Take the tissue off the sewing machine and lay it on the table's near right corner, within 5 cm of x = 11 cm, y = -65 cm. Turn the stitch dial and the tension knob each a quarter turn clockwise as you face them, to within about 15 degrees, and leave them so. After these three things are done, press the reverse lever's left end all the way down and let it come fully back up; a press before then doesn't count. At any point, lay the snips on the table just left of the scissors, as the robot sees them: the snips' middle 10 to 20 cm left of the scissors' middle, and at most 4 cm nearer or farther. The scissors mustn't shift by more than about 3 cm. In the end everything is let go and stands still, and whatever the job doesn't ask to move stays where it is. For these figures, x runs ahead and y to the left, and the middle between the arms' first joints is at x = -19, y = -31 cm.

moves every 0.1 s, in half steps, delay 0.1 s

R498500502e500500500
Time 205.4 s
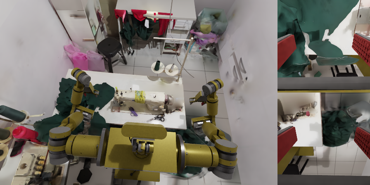C565 R622779352500600499600500492084e629750308 L407779367498600498600502495084e393750325

R490494511504502503500e495498505
R486492514504506503500e495496507
R479492519504508503500e494492511
R472492524504510503500e492490513
R465490527504512503500e489490517
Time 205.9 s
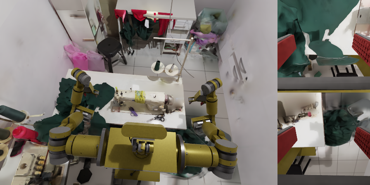C565 R620779353499600499599500487084e629750309 L407779367498600499600502495084e393750325

R461488528504514503500e487488518
R457486530503516505500e487486518
R451484529503518505500e487484520
R447484530503520505500e485482520
R442484531503522505500e482482521
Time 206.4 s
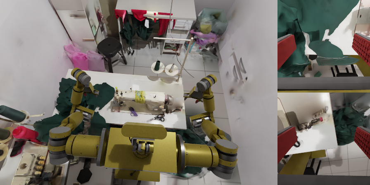C565 R609778359497600499596502471084e626746314 L407779367498600499600502495084e393750325

R439482529503522505500e482480523
R437482528503524505500e482478523
R435482528501526504500e480474525
R433480526501526504500e480472525
R431478523502528502500e478472525
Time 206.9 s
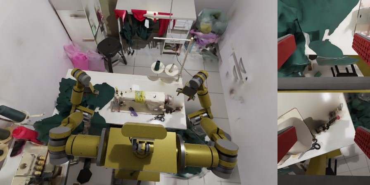C565 R593775365495600500586504448084e622741320 L407779367498600498600502495084e393750325

R430480519500528502500e478470525
R430480517499530504500e478470523
R431480515500530502500e478470523
R431480513500530502500e476468523
R434480510500532502500e476468521
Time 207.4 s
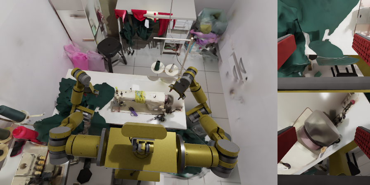C565 R576772369494600499566503425084e616733326 L407779367498600498600502495084e393750325

R436482508500532500500e477468519
R438482506500532500500e477468519
R439482504500532500500e477468517
R443484503500532500500e477468517
R447486502500532500500e479468515
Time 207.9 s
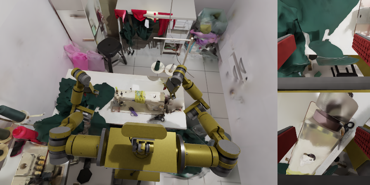C565 R561769369495600498538500407084e610725331 L407779367498600498600502495084e393750325

R449486500500532498500e480468513
R452486498502530498500e478468513
R456488499502528498500e480472509
R460488500500528498500e480472509
R464488500502526498500e481472507
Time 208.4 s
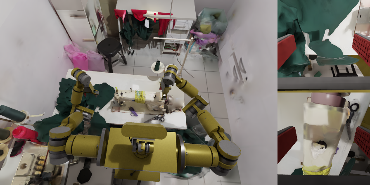C565 R550768368498600497507498400084e605717334 L407779367498600498600502495084e393750325

R467490501502524498500e485476506
R470490499502522500500e485478506
R472490500504520501500e487480504
R476492500502518498500e487480504
R478492500502514500500e487482504
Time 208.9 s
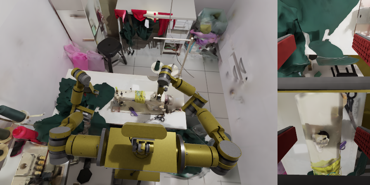C565 R543767367500600498483498401084e602712335 L407779367498600498600502495084e393750325

R481492503504510501500e491488503
R485492504502508500500e492490501
R488492502e494492501
R489492502e498496500
R491492503
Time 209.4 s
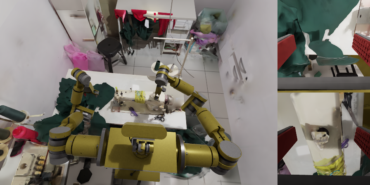C565 R541767366502600497475498403084e600709336 L407779367498600498600502495084e393750325

R491492503
R491492505
R491492505
R494496501
R496498499
hold
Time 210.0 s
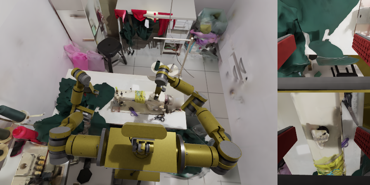C565 R541767367501600498475498403084e599709336 L407779367498600498600502495084e393750325

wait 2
R484520512500512500500e486506498
R456560532500532500500e459514491
R456566532500534500500e455514491
R478532511500514500500e477508494
R496506499
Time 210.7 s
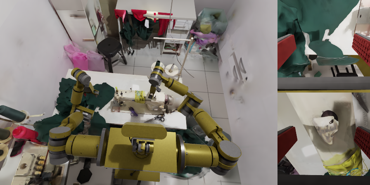C565 R534776372500600499458499409084e594711334 L407779367498600498600502495084e393750325

hold
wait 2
R498500500500500500465
R500500500500500500465
R500500500500500500474
R500500500500500500494
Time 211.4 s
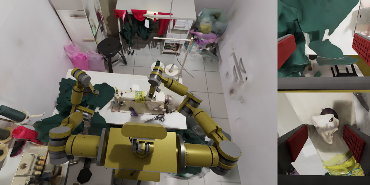C565 R533776372500600499458499409049e593711334 L407779367498600498600502495084e393750325

R500500500500500500506
hold
hold
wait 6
R500500500500500500495
R500500500500500500495
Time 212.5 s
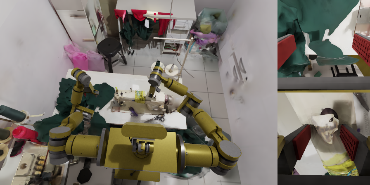C565 R533776372500600499458499409047e593711334 L407779367498600498600502495084e393750325

R500500500500500500495
R500500500500500500494
R500500500500500500494
R500500500500500500494
R500500500500500500494
